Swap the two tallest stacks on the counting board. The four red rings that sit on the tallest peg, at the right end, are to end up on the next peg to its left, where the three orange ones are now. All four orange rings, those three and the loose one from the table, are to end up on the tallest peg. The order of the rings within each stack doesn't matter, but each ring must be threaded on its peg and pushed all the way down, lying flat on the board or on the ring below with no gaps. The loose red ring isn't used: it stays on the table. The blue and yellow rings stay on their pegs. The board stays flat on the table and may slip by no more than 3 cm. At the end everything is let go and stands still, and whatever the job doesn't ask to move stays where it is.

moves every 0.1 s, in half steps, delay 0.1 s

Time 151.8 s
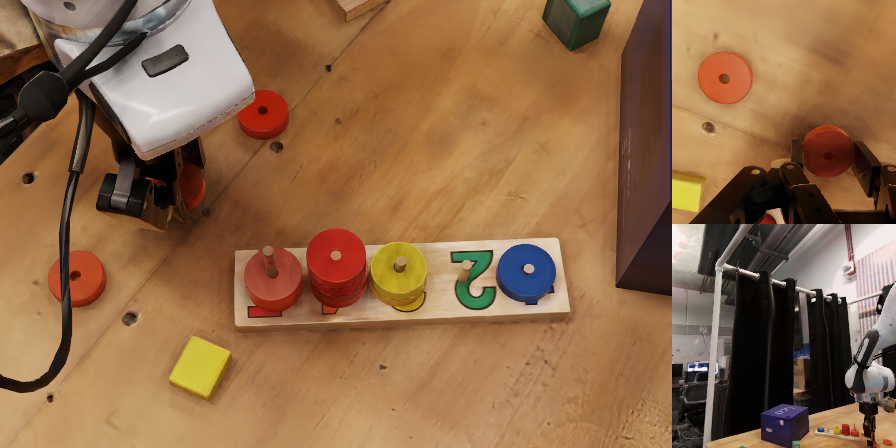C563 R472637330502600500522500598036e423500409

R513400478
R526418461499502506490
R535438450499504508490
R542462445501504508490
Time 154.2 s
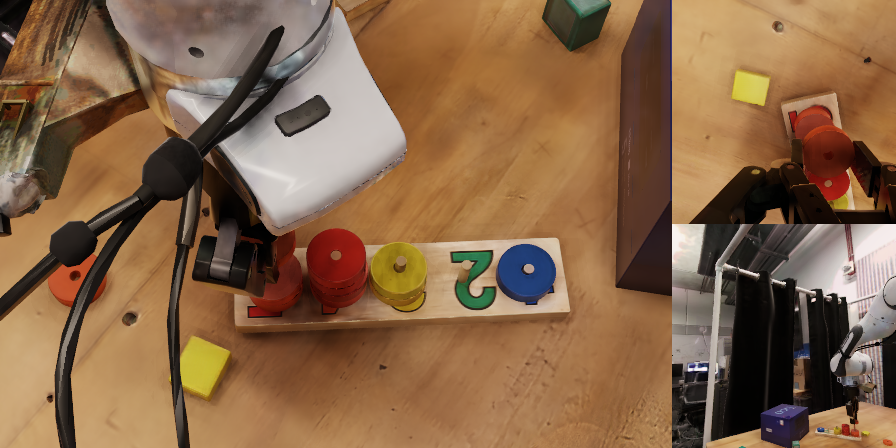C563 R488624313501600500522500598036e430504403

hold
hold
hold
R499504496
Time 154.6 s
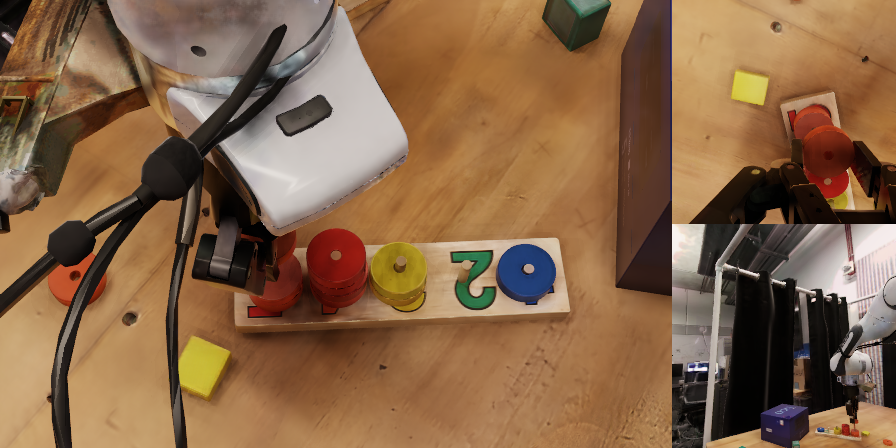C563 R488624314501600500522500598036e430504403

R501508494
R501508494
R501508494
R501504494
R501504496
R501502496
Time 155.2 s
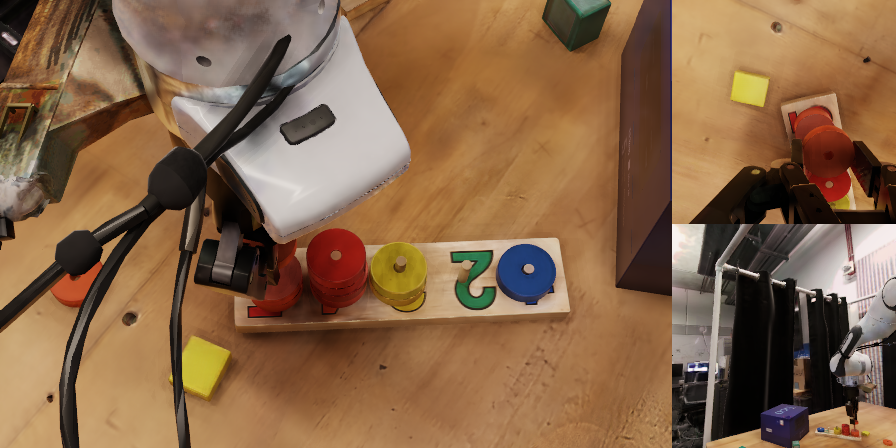C563 R488625313500600500522500598036e431505402

R501502496
R501502496
R501502496
R501504496
R501504496
R501504496
R500504498
hold
R500502500
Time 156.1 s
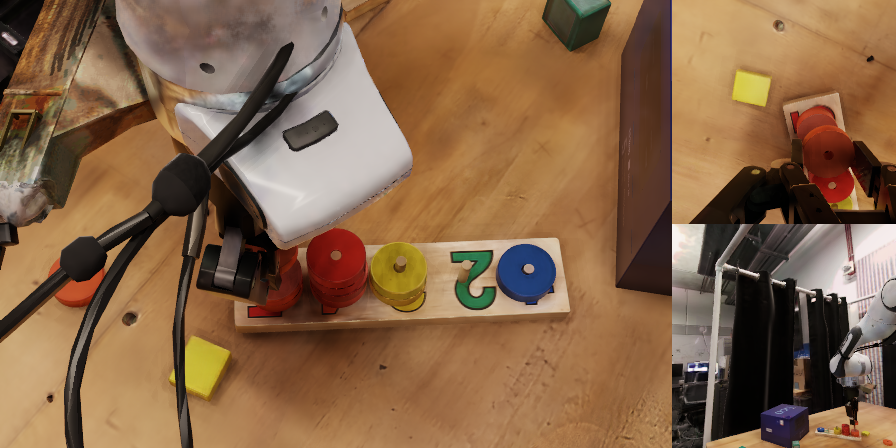C563 R489626313500600500522500598036e431505402

R500504500
R498504500
R498506502
R498508502
R500514502
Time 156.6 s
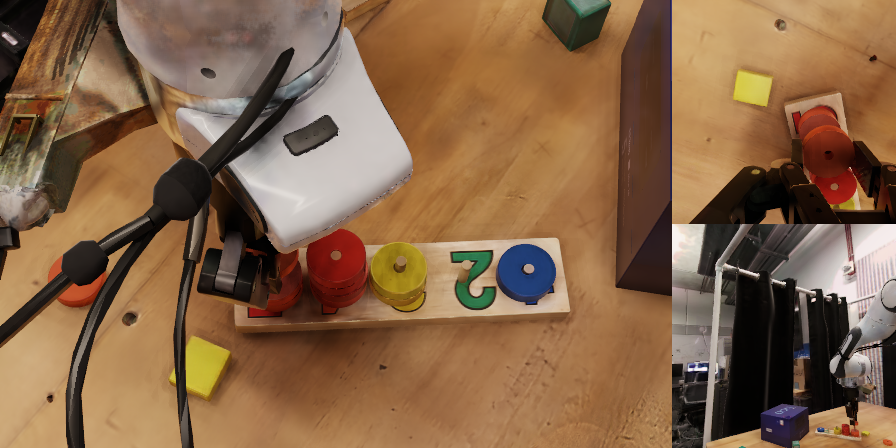C563 R489626313500600500522500598036e432505402

R500518502
R500516502
R500516502
R499516504
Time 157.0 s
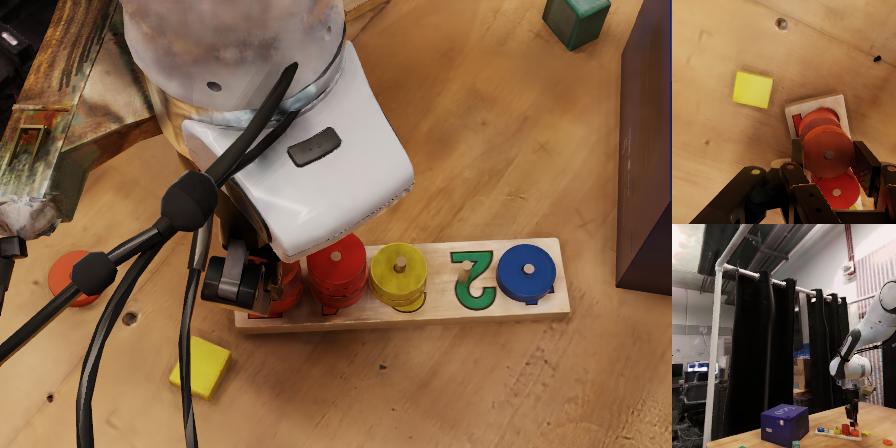C563 R489628312500600500522501598036e433506401

R499514504
R499516504
R499518504
R499514506
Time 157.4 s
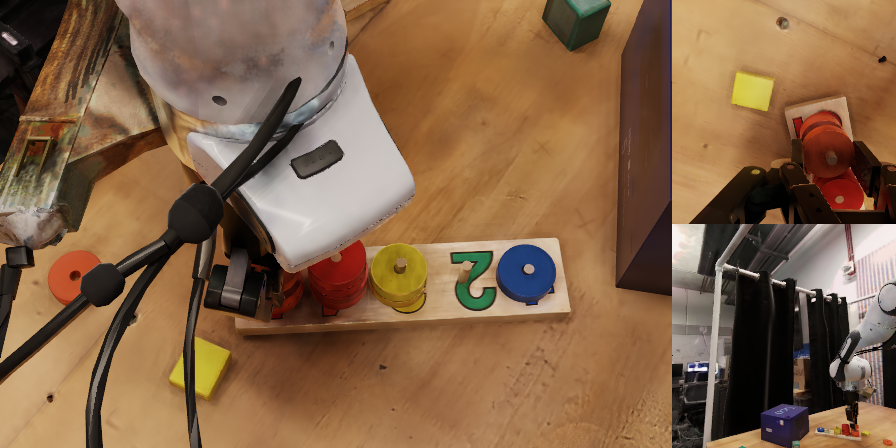C563 R489631312499600499522501598036e433507400

R499516506
R497516508
R497514510
R499510510
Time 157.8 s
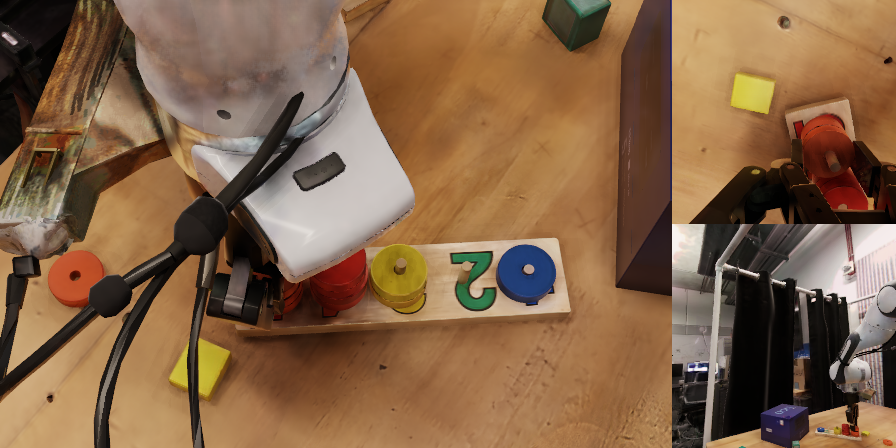C563 R489633312499600499522501598036e434507400

R499506510
R499502510
R499502510
R499502510
R499502510
R499502510
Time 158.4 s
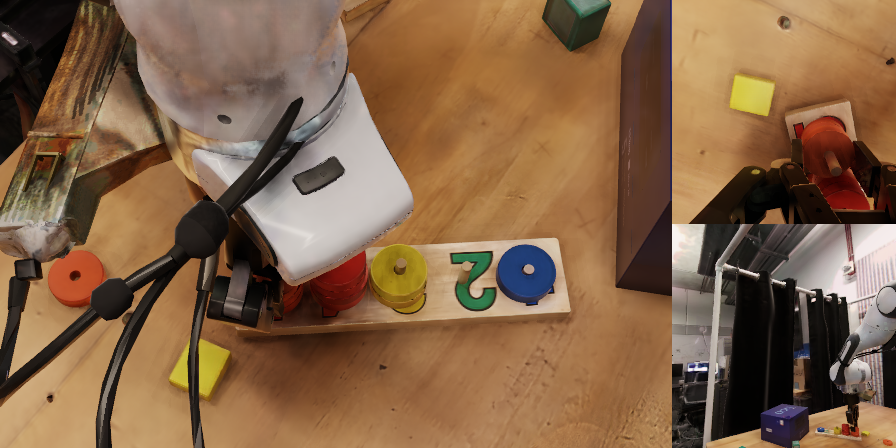C563 R489633312499600499522501598036e434508399

R499502510
R499502510
R499502510
R499502508
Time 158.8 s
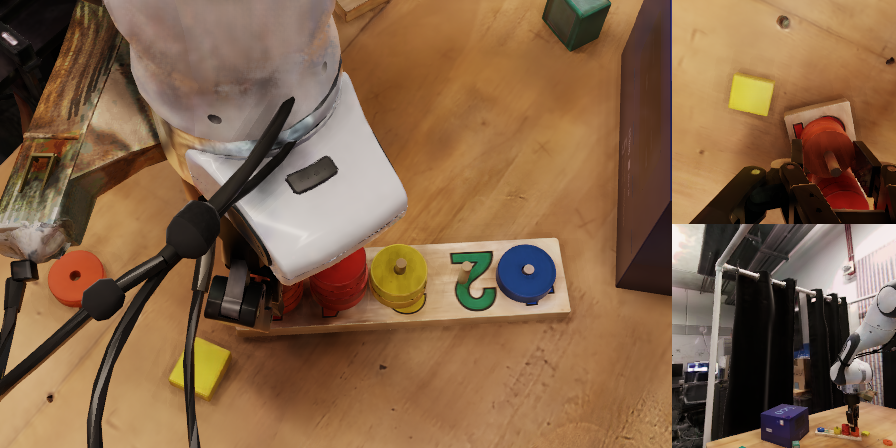C563 R489633312500600499522501598036e434507399

R499502506
R499502506
R499502504
hold
R499502504502500502521
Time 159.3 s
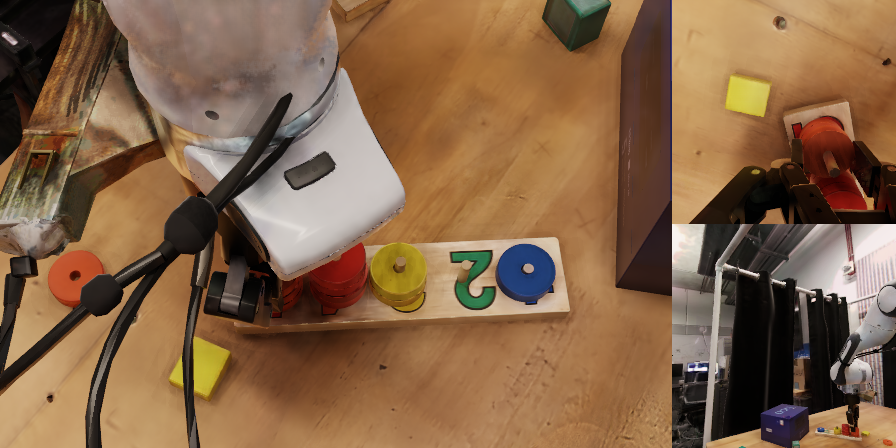C563 R488633313500600499522500598036e434507400

R500500502502500502521
R500500502502500502521
R500496498500502502514
R501486494500502500506
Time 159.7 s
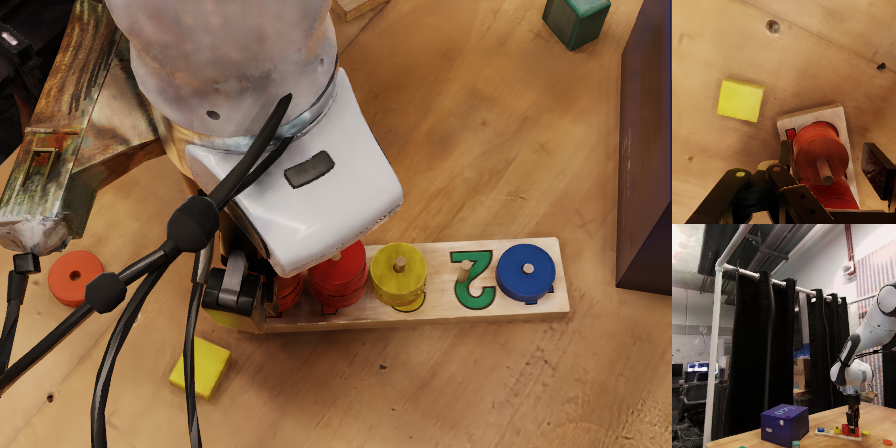C563 R488635314500600500522500598053e434507400

R501480492
R501470494
R499460496
R499448494
R499438494
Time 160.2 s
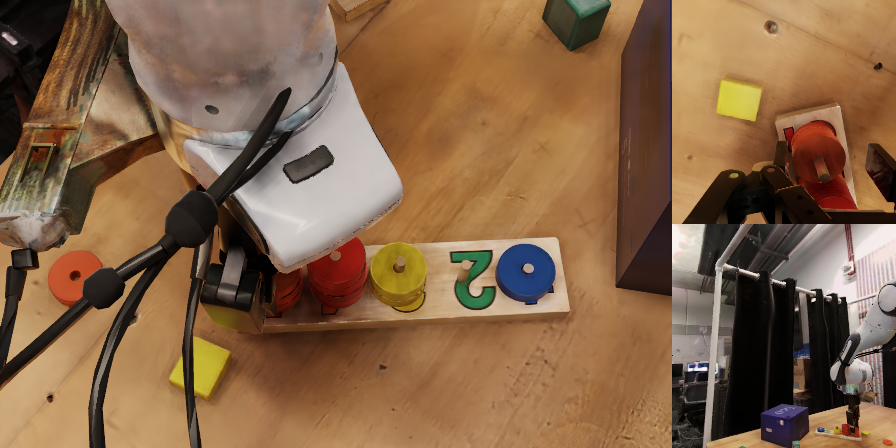C563 R488633314500600501522499598056e433507400

R489440492
R479444489
R451456489
R424466491497504504500
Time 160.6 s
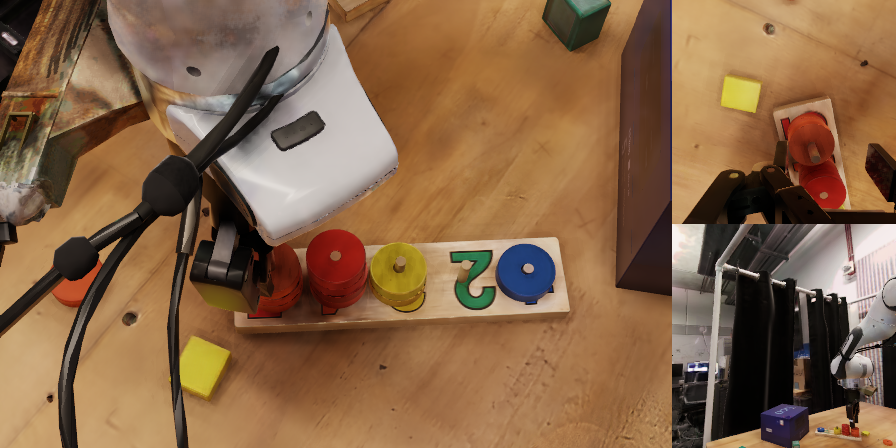C563 R488627315501600501522498598056e430504402

R389474496497504504500
R362478503497504504500
R356484506495502503500
R358488506493502503500
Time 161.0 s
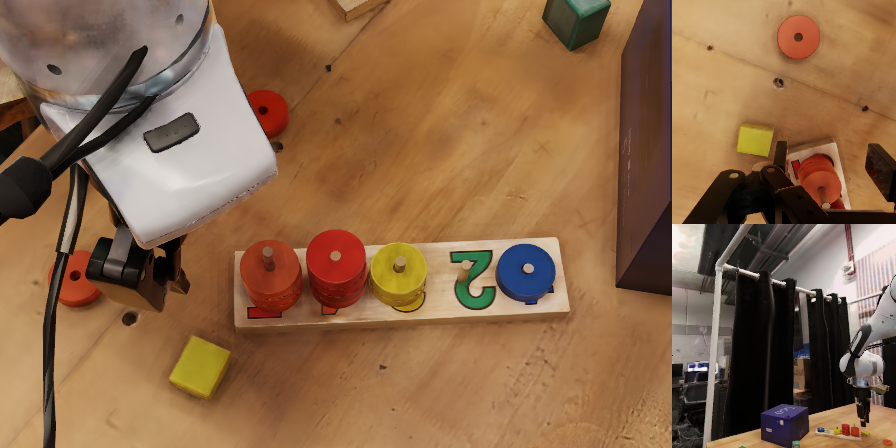C563 R473626315501600503525497597056e425502405

R388506504493502503500
R415522502493500503500
R450530497493500503500
R473532492492498503500
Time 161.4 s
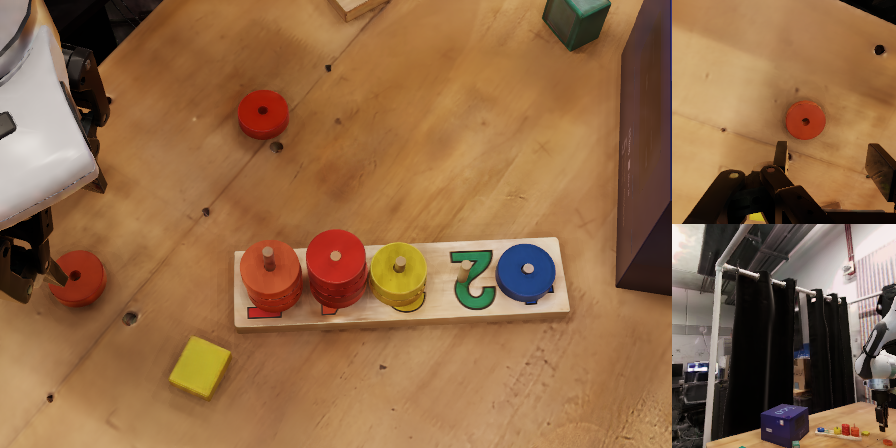C563 R456630318501600503528497596056e418499407

R488518486492498503500
R493508481493498503500
R495500477493498503500
R497496475494498501500
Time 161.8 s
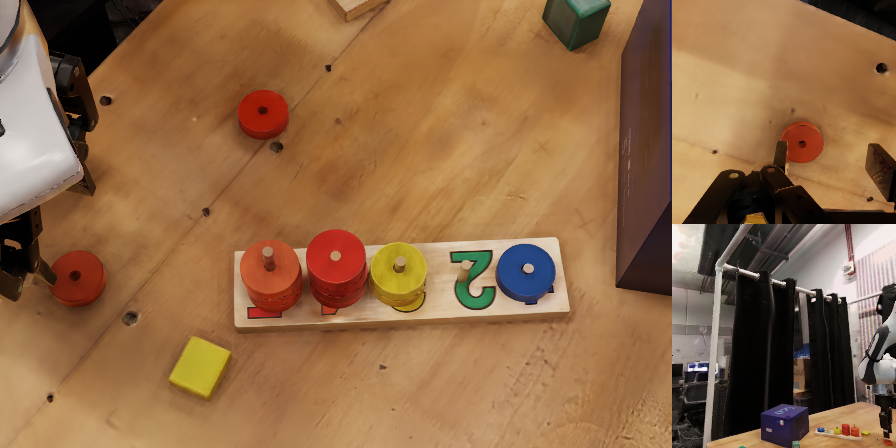C563 R455633319501600503527497596056e418499407

R497496475494498501500
R497496475494498501500
R495496479
R494498483
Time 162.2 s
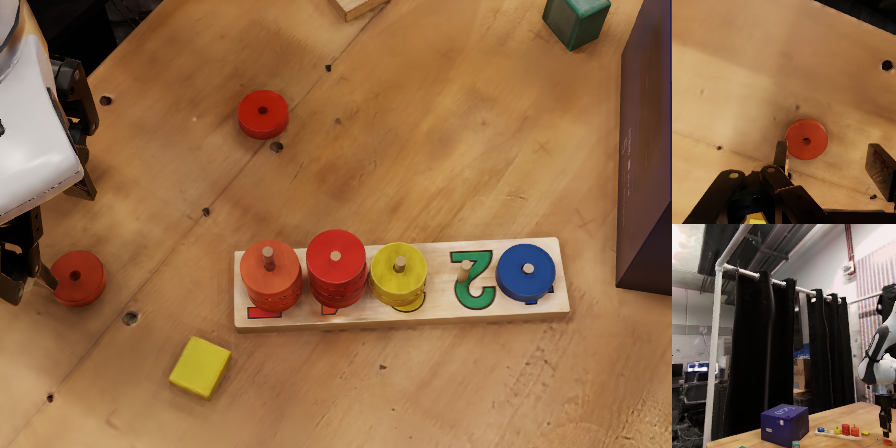C563 R455632318501600501527499596056e418499407

R494498485
R497498490
R499498494
hold
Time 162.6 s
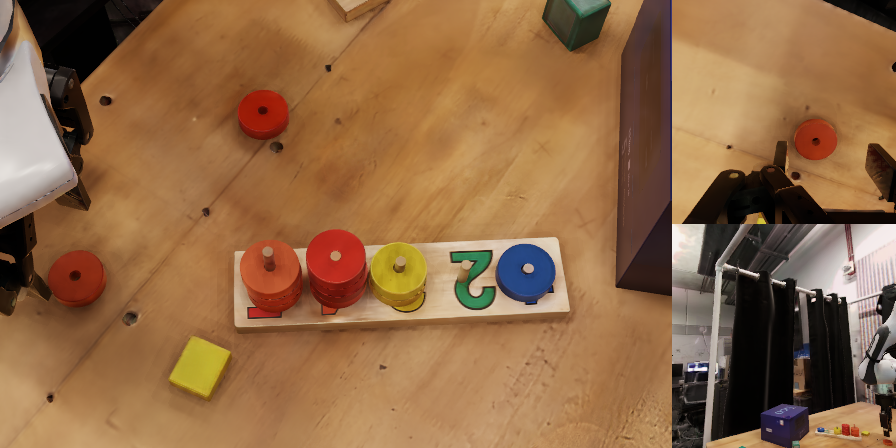C563 R455632316500600500526500596056e418499407

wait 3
R502506500
R506512501
R508524499
R508534499
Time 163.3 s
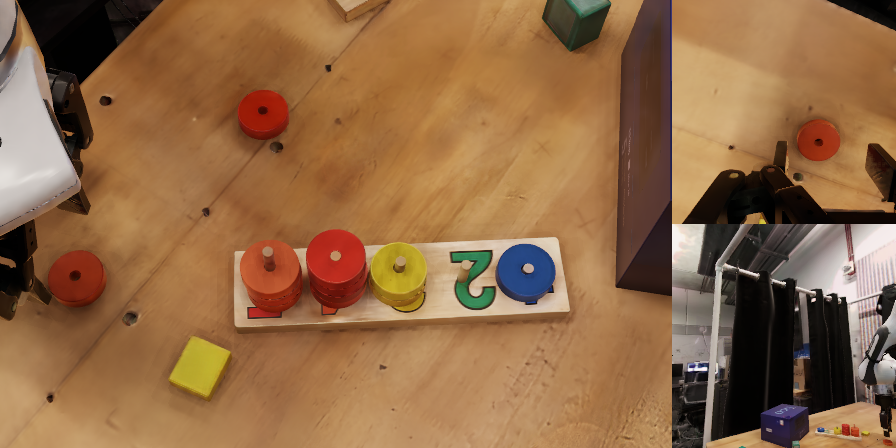C563 R454633316500600500526500597056e419500406

R510536497
R512532500
R514528500
R514526500
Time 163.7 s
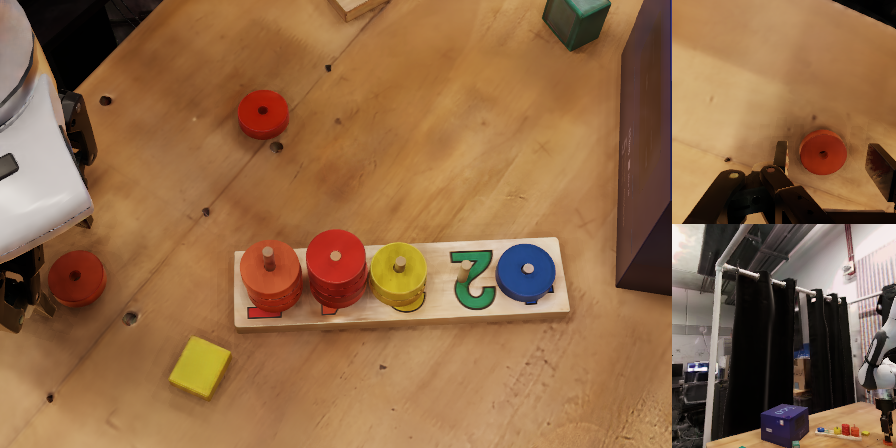C563 R454637315498600500526501597056e421501404

R514520500
R514518500
R514514500501502494494
R514510502501502494494
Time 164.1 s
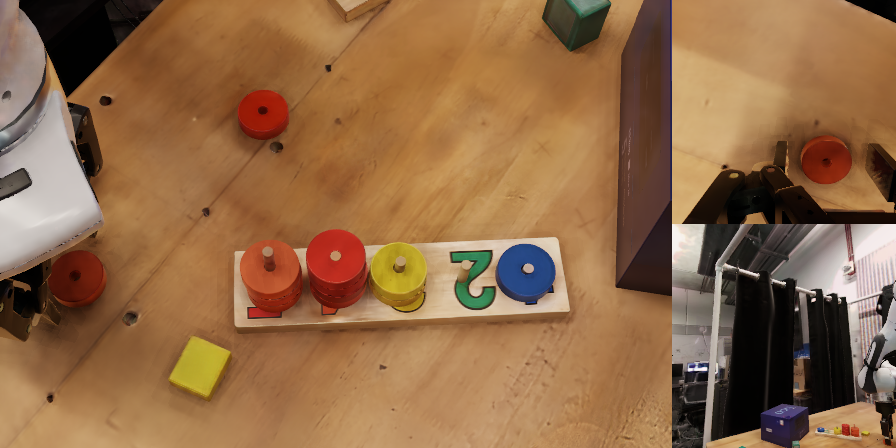C563 R454640315497600500526501597056e423502402

R514508502501502494492
R514506502501502494500
R514506502501502494494
R514506500501502494500
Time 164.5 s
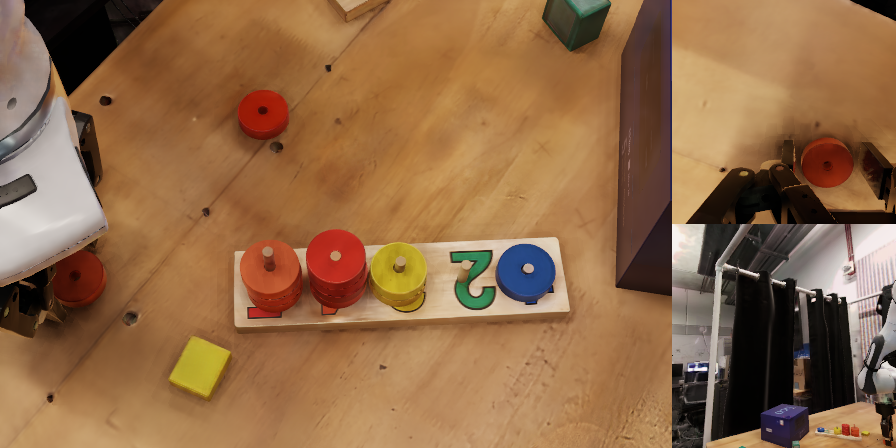C563 R454641315497600500526501597047e424503402

R514504502501502494494
R514504502501502494500
R514502502501502494500
R514502502501502494500
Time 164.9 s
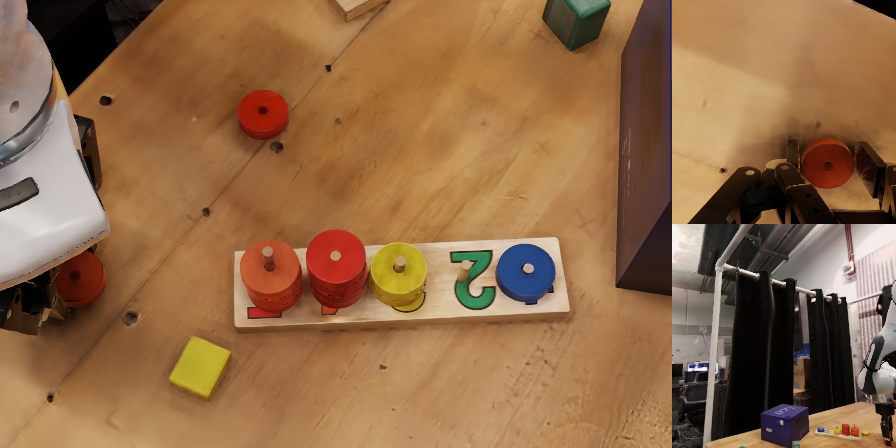C563 R454642315497600500526501597041e424503401

R510502501501502494500
R506502501
hold
hold
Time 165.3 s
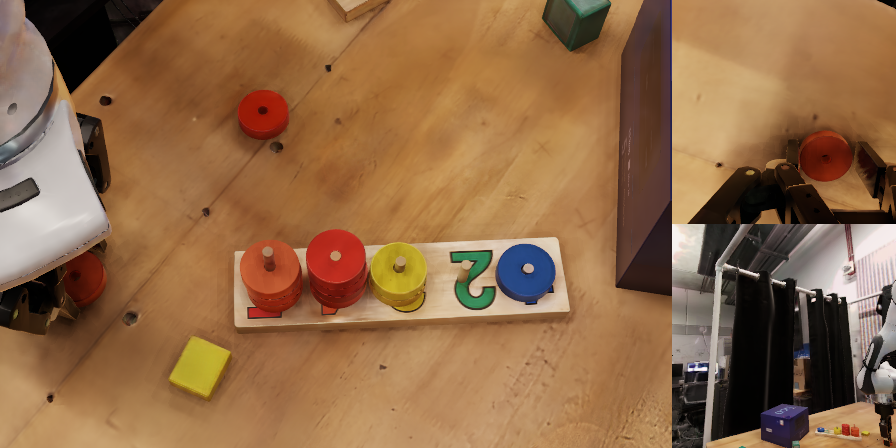C563 R456642315499600500527500596041e424503401

hold
hold
R500502502500500500460
R500502502500500500460
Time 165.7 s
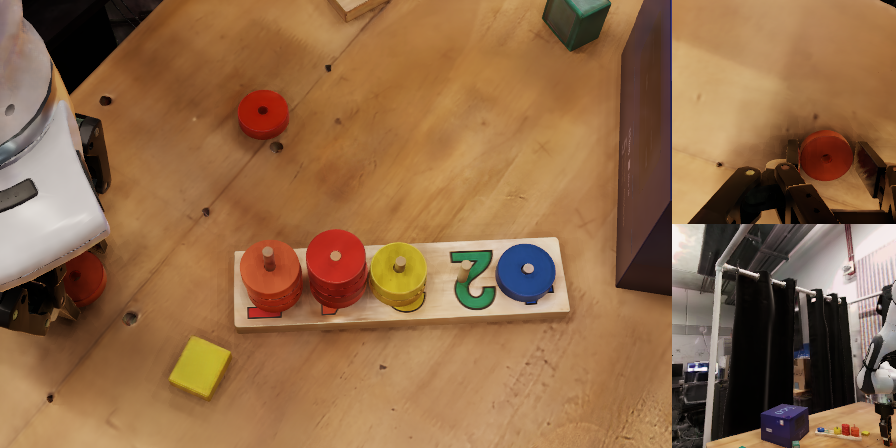C563 R456642315500600500527500596039e424503401

R500500502500500500461
R497498504500500500464
R497498504500500500464
R497496504500500500464
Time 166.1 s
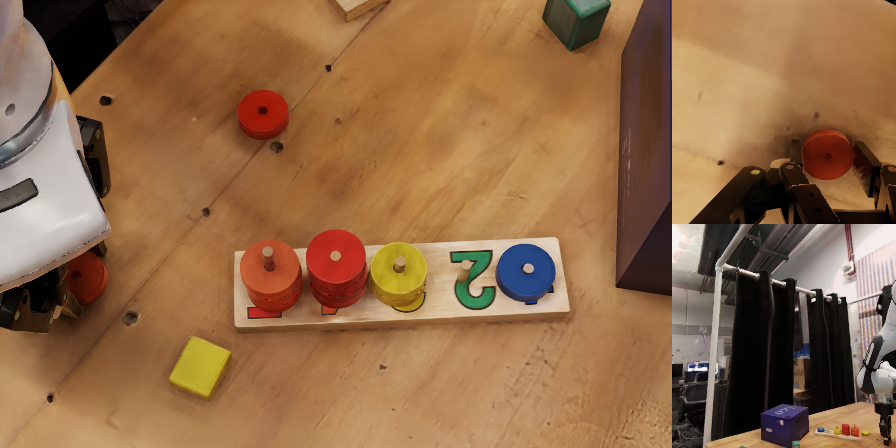C563 R456641315500600500527500596036e423503401

R497496504
R497496504
R497496504
R497496504
R497492504
R497488504
R497478504
R497470504
R497456504
R495444505
R497428508
R499414508
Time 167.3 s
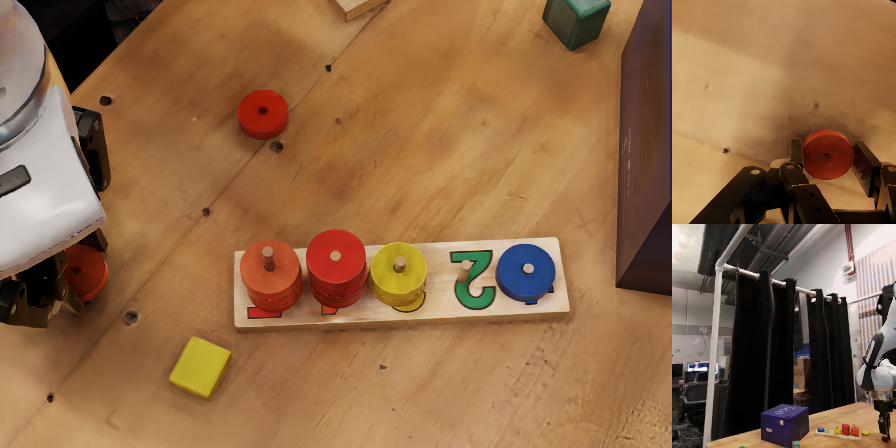C563 R457638315502600499527500596036e422502403

R515410506
R532410505501502506490
R556430504501502506490
R574452503501504508490
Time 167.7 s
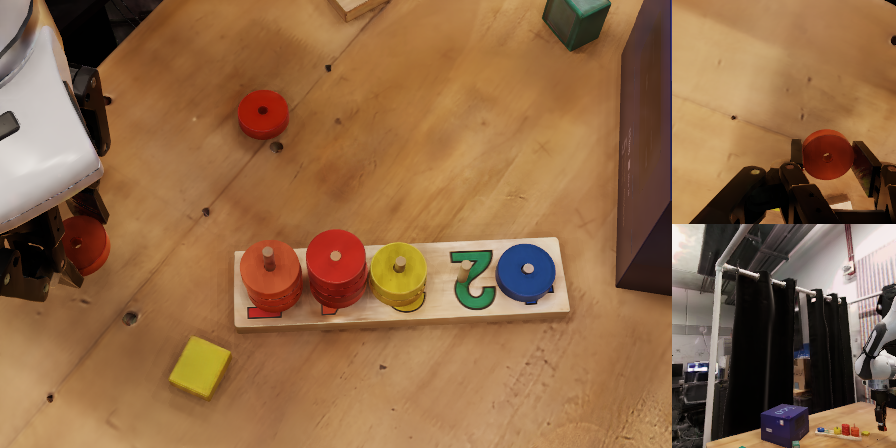C563 R461626314503600500525500597036e419499407

R568472502501504508490
R571488498501504508490
R568498491501504510490
R564502489503504510490
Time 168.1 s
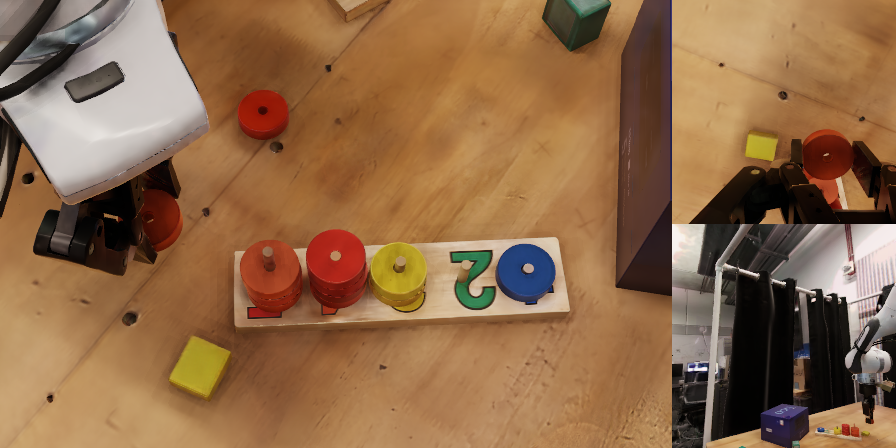C563 R474621315504600499525500597036e421500408

R550504489503504508490
R544504488501504508490
R536504489501506506490
R533502493501506506490
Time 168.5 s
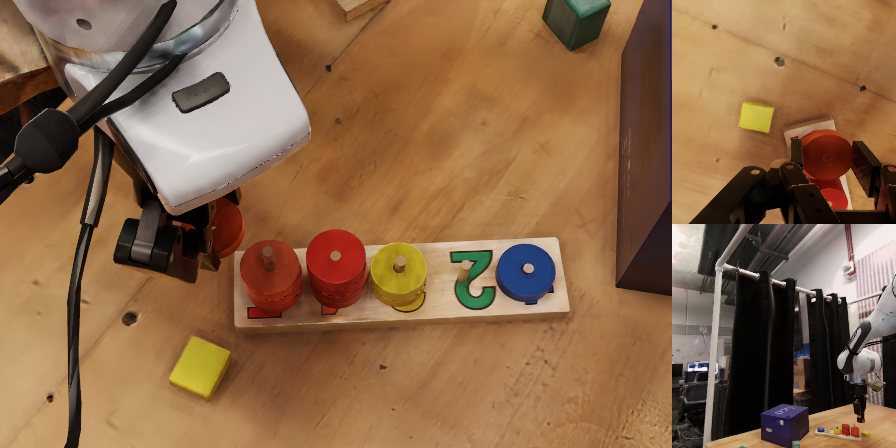C563 R481622314502600499524500597036e425501406

R529502496503506507490
R525500497503506507490
R520500499503506507490
R518504499503506505490
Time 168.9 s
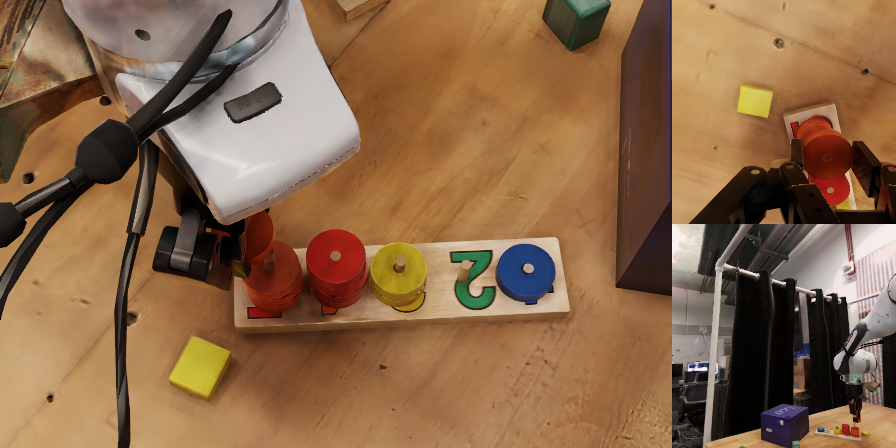C563 R485622313502600499524500597036e428503404

R516508498501506504490
R516510500501506504490
R514508500501506504490
R510504499501506504490
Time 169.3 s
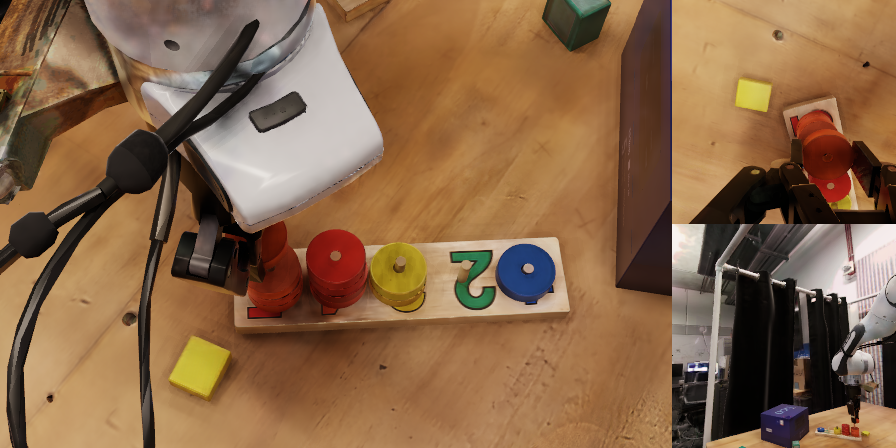C563 R487624313501600499524500597036e429504403

R508502499501506504490
R506500499502506502490
R506500499502506502490
R504498501502506502490
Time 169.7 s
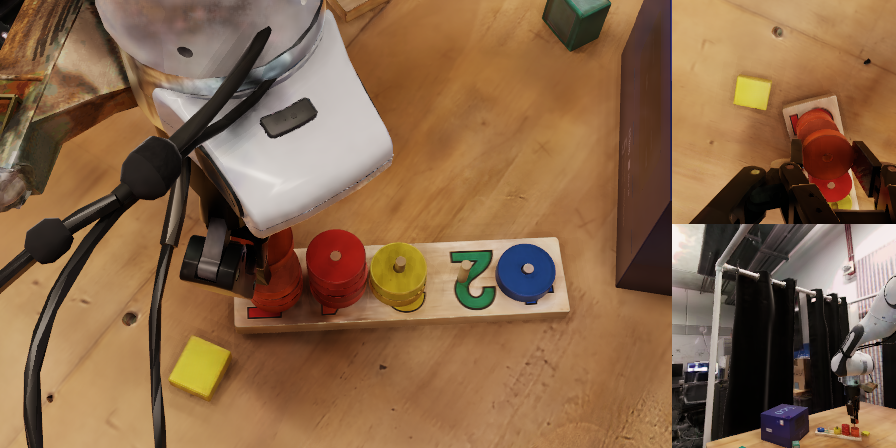C563 R487624313501600499524500597036e430504403

R504498501502504502490
hold
hold
hold
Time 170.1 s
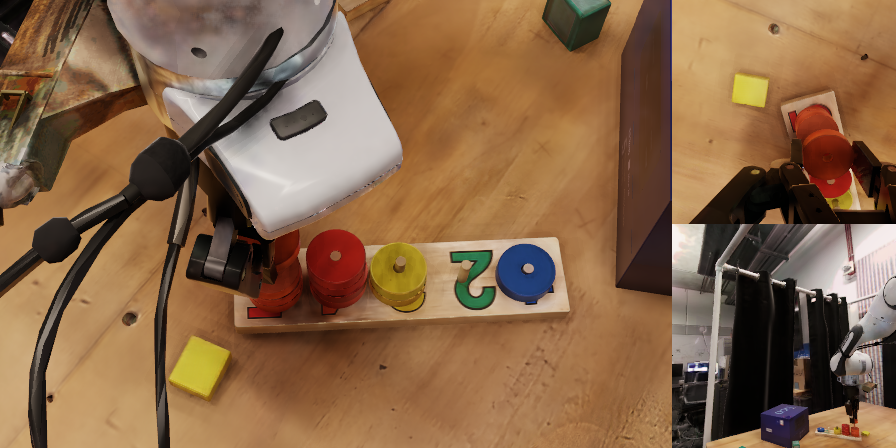C563 R488624313500600500526500596036e430504403

R496500499
R496500499
hold
hold
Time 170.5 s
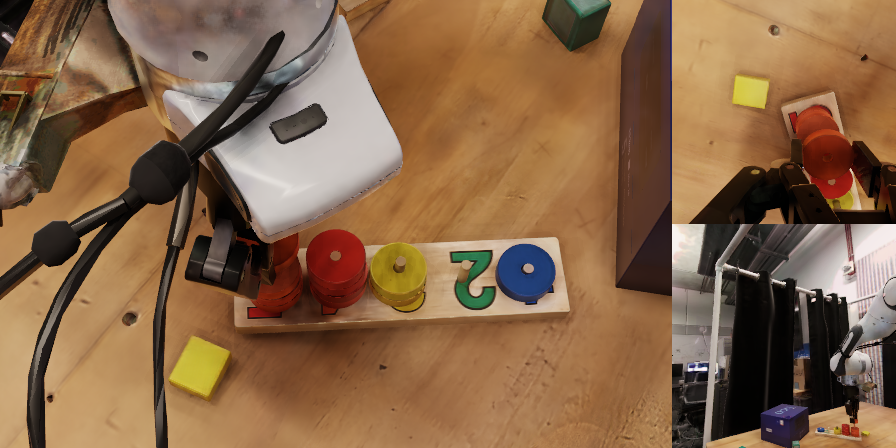C563 R488624313500600500527500596036e430504403

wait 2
R498504500
R496508499
R496508499
R498506500
R498504500
R500504498
